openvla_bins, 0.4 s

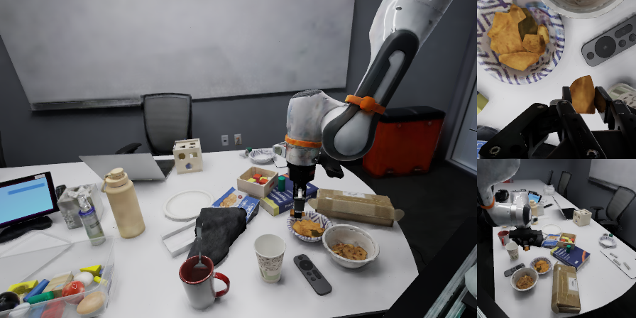R 176 153 740, 4 91 42, -20 42 -89, 31. Camera 615, -7 -91 -42

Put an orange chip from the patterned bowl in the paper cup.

78 151 93 129 178 153 89
